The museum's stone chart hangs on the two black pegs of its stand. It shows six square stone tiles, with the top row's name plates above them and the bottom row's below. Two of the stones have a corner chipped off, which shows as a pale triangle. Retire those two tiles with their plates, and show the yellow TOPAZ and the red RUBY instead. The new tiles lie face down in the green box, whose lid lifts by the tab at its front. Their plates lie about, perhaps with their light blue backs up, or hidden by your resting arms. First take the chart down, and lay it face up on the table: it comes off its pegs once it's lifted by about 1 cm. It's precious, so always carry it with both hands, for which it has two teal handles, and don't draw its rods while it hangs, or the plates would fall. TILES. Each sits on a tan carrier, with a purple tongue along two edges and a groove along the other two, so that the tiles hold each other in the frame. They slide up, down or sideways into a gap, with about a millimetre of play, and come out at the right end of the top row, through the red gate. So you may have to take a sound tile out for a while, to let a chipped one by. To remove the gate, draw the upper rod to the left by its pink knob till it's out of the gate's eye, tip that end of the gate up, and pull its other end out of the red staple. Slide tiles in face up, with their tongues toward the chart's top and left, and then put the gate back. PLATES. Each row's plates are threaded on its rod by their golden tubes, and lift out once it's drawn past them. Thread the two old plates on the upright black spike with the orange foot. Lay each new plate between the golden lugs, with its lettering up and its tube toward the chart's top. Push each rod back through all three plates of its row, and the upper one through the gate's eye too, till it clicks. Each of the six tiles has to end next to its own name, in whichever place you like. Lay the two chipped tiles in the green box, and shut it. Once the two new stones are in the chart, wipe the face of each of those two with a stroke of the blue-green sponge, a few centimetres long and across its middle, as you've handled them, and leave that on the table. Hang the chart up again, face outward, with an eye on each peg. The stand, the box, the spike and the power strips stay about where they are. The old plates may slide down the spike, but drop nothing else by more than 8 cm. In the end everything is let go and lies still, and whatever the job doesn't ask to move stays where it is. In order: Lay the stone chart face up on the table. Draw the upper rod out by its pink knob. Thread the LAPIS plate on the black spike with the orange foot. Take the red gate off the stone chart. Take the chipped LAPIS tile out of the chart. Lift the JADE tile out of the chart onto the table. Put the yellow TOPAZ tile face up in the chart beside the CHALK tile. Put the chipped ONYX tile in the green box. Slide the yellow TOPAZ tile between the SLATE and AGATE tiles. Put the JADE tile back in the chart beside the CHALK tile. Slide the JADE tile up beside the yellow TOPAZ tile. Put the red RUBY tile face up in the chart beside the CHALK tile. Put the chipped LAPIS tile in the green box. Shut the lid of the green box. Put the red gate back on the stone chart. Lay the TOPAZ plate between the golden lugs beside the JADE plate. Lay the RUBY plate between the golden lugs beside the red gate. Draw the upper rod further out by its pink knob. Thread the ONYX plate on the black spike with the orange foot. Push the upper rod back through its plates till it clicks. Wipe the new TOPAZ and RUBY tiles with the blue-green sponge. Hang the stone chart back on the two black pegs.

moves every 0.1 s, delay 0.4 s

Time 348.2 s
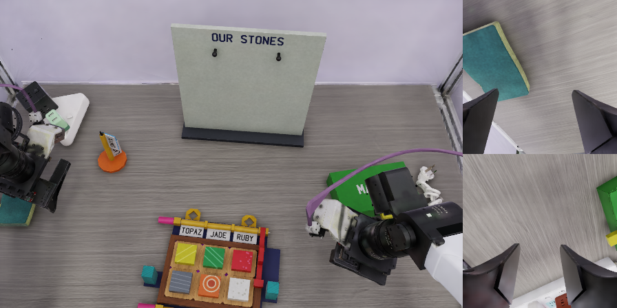C557 R561685312474595519528489595047 L394697349504597522596503472086

R501508474487496501500 L479497517507486498500
R501508474487497501500 L483496515507489498500
R501507475488498500500 L489498516507492499500
R501506479490499500500 L493500516507495499500
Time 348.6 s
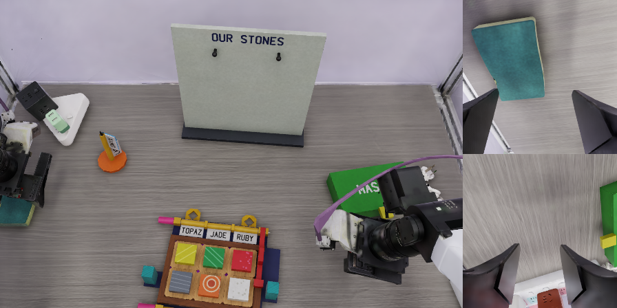C557 R563685312474595515515489598047 L388698351502597524599501486086

R501504484492500500500 L494503516506496499500
R502503488494501500500 L494506514505496499500
R501503493496501499500 L494507512505496499500
R501502496 L494506512505496499500
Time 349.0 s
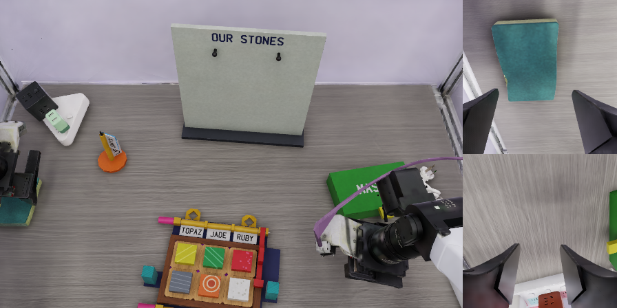C557 R563686308473596508512495599047 L385699351501597526600501494086

L495503511505497500500
L496503509504497499500
L498503508504498499500
L498503507503498499500
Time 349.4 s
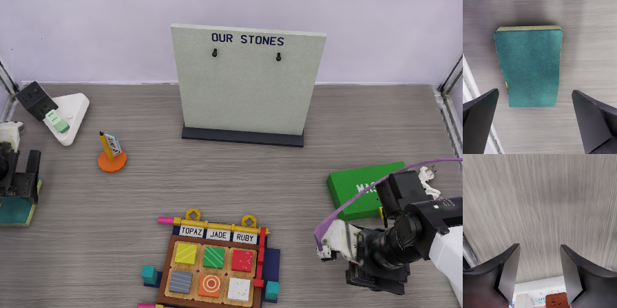C557 R563686306472596503512500599047 L384701352501596527600501496086

L498503507503498499500
L498503506503498499500
L498502505503498499500
L499501504
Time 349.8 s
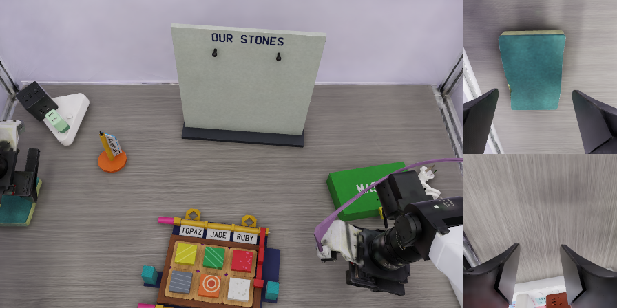C557 R563686305473596503512500599047 L383701353500596528600501496086

R502501501 L500500502
hold
hold
hold
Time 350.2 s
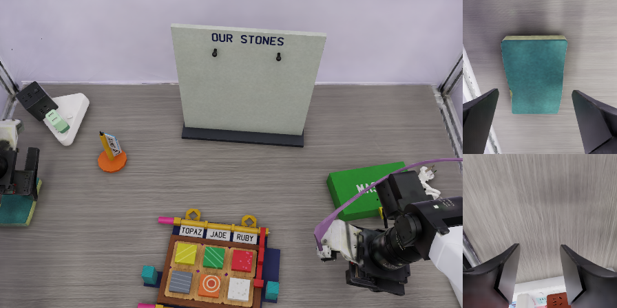C557 R563687305473596503512500599047 L383702354500595530600501498086

hold
hold
hold
hold
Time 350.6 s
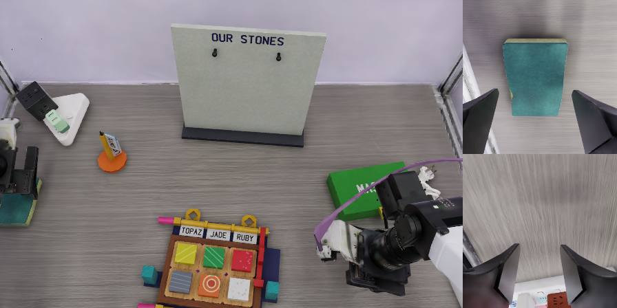C557 R563687306473596503513500599047 L383702355500595531600500498086

hold
L500504499
L500508499
L499511499499500500500
L498511501
L497511502
L497511501
L497512500
L497511501499499501500
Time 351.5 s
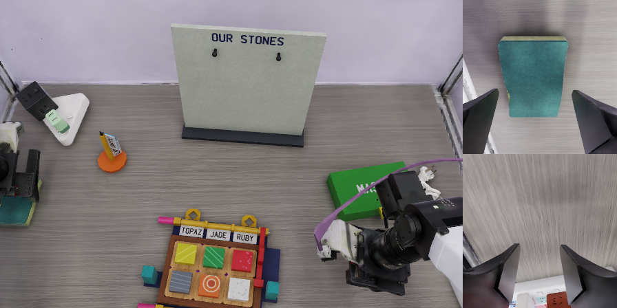C557 R563687306473596504513500599047 L383704354501596529600500498086

L497508502
L497505502
L496502502
L496500503
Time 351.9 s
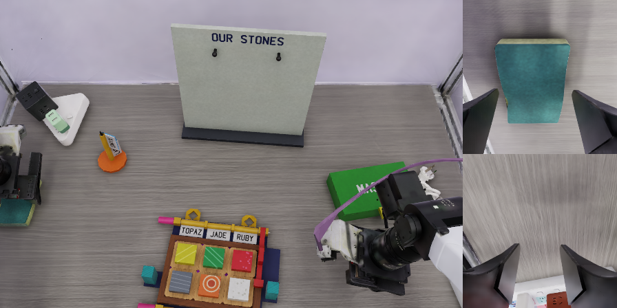C557 R563687306473596504513500599047 L383707354501596529600499498086

L496500502
L496500502
L497499502
L497499501
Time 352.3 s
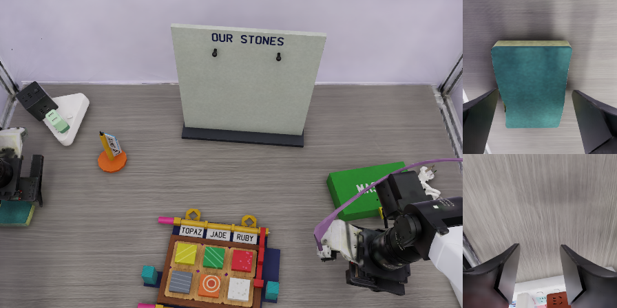C557 R563687306473596503513500599047 L383708354501596528600499499086

L498498502501500501460
L498498502501500500460
L499498502501500500460
L499498501501500500460
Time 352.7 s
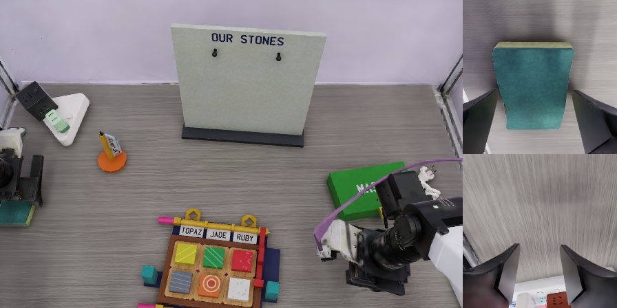C557 R563687306473596503513500599047 L383709354501596528600500499086

L499498501501500500460
L499498501501500500460
L500498501
L500498501
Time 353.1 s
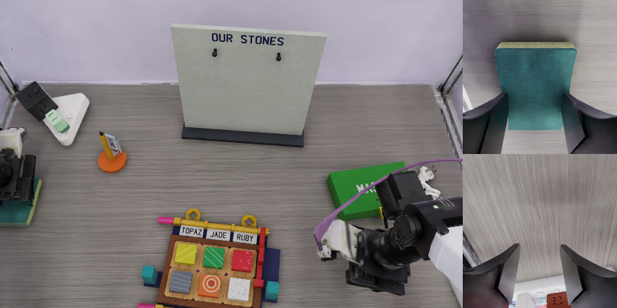C557 R563687306473596503513500599047 L383709354500596528600500499055

L501498501
L501498501
L501498501
hold
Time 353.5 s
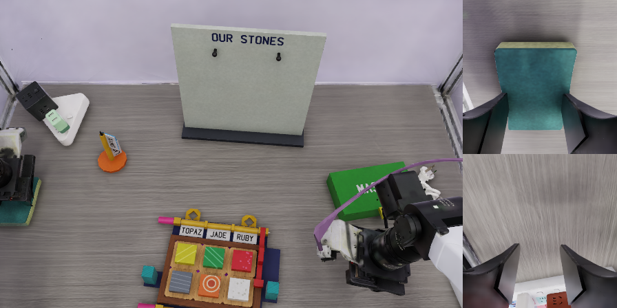C557 R563687306473596503513500599047 L382708354500596529600500499055

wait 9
L501489500
L501480500
L501473500
L502469498
L503471495
L503475493
L518467487
L532458481497502499490
L543458477497502499490
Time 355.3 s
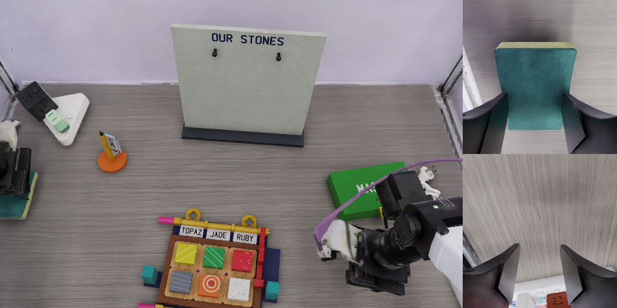C557 R563687306473596503513500599047 L381702356499595531600501499055

L549464475498502499490
L549479471496501499490
L534497471493499499490
L531504471492499499490
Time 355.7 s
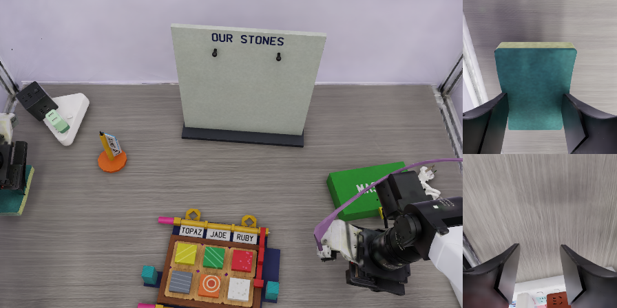C557 R563687306473596503513500599047 L388689355500594533600501498055

L532504473493499500490
L539502469493499501490
L532498476495499501490
L532498476496499501490
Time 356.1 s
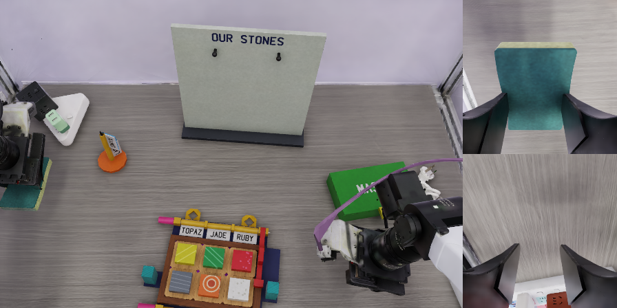C557 R563687306473596503513500599047 L399684351502594534600500495055

L530501475495498501490
L536505470494498502490
L529505476495499502490
L531504476495499502490
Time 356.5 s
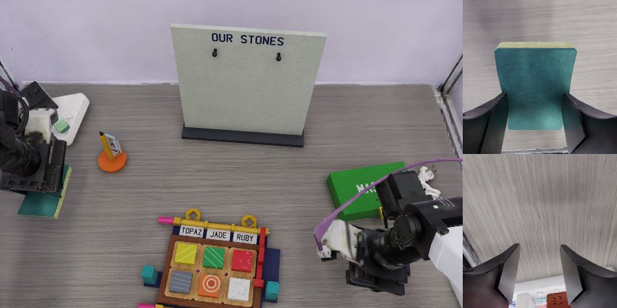C557 R563687306473596503513500599047 L411682347503594533600499492055

L529505475495498502490
L534506472495498502490
L527507475495498502490
L528506475496498502490
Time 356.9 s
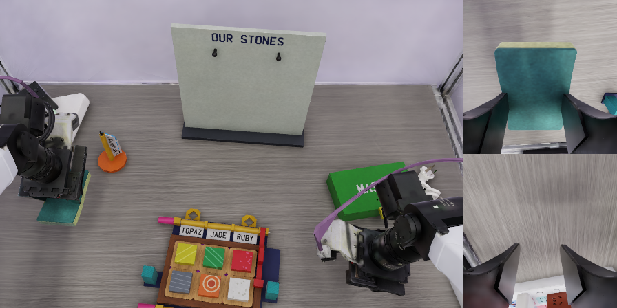C557 R563687306473596503513500599047 L422681342505595532600498490055

L527507475495497503490
L533508472495498503490
L526507477495498503490
L525508476495498503490
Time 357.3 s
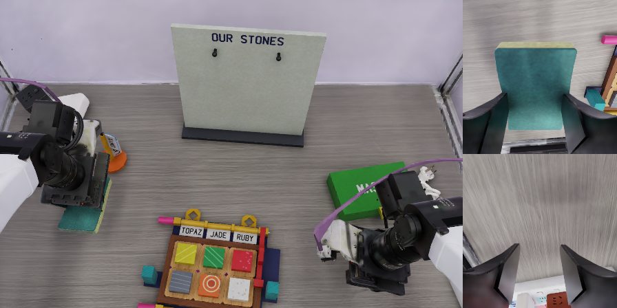C557 R563687306473596503513500599047 L434680338506595532599497489055

L524509475495497503490
L530510472495497504490
L524509475496498504490
L524510475496498504490
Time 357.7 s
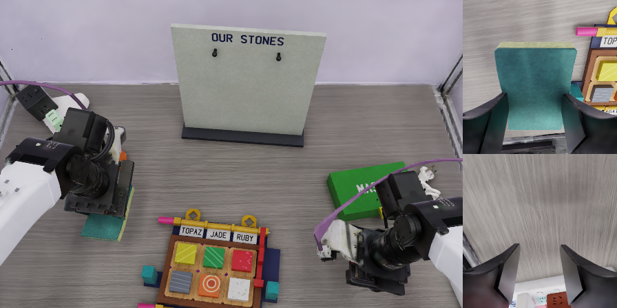C557 R563687306473596503513500599047 L445680334507595531599497487055

L522512476496497504490
L527513475496497505490
L521513478496498505490
L521517478496498505490
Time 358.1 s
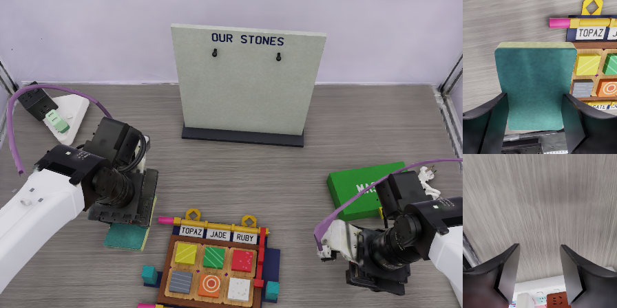C557 R563687306473596503513500599047 L456680329508595530599496486055

L520521480496497505490
L524525480496497506490
L518525483496498506490
L513529487497497506490
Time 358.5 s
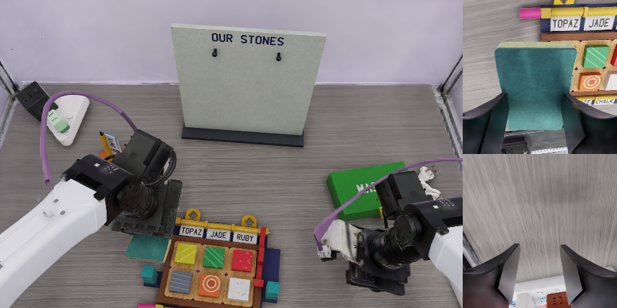C557 R563687306473596503513500599047 L467681324510595529599495484055

L507530491498496506490
L506531493498497506490
L507531492498498506490
L503526494498499506490
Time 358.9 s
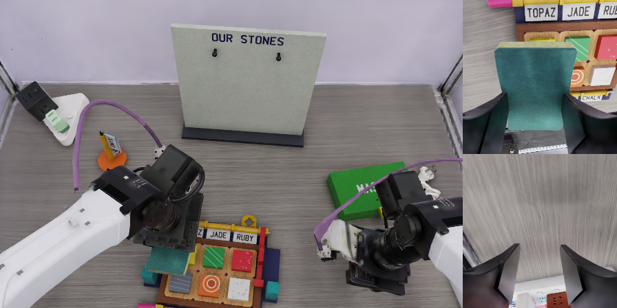C557 R563687306473596503513500599047 L476683318510596527598495483055

L497524495499498506490
L493524497499498506490
L491526497499498506490
L492526496499499506490
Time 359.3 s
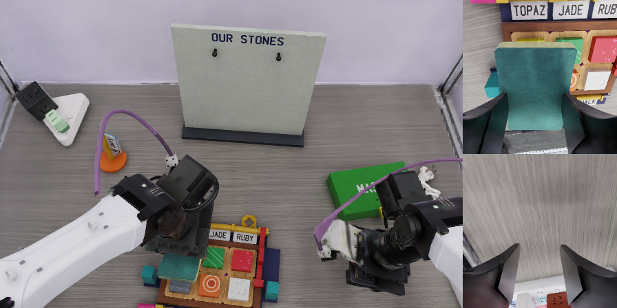C557 R563687306473596503513500599047 L480688317509596527599495485055

L492526496499499506490
L492525497499499506490
L492524497499499506490
L492521496499499507490
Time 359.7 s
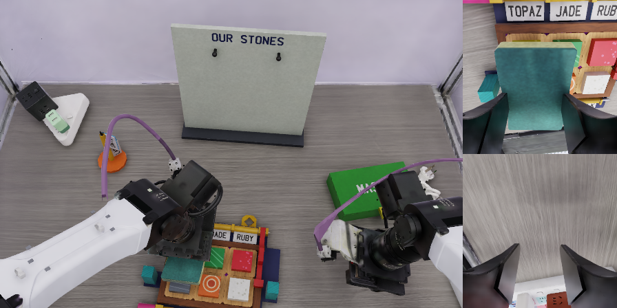C557 R563687306473596503513500599047 L480691317509596527599494486055

L492519496498499507490
L491517495498499507490
L491516496498499506490
L491515496499499506490
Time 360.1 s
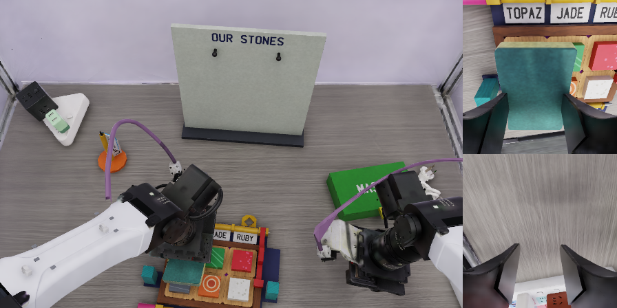C557 R563687306473596503513500599047 L480693318509596528599494486055

L491515496499500506490
L491514496499500506490
L493510496499500504490
L497504498
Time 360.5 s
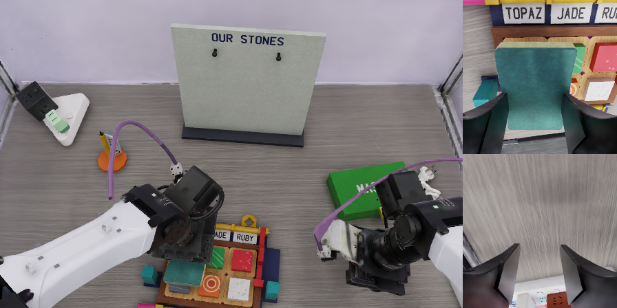C557 R563687306473596503513500599047 L480694317508596527599496487055

hold
hold
hold
hold
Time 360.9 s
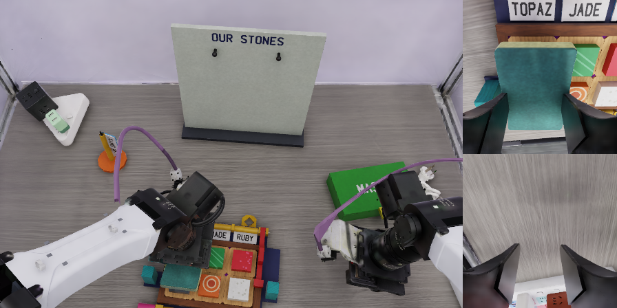C557 R563687306473596503513500599047 L478698316504596526599500487055

hold
L500503500
L500508500
L501512500
L501515500
L502511501
L501509500
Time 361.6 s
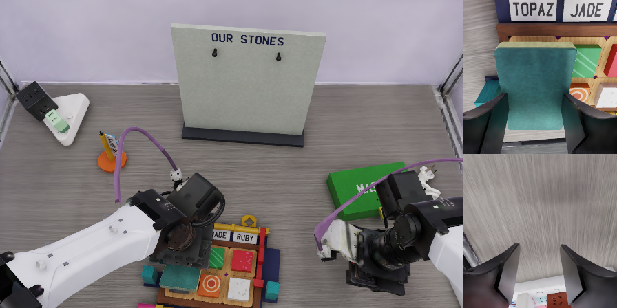C557 R563687306473596503513500599047 L478699316504596527599500487055

L501505500
L501503500
L501503505
L502503511
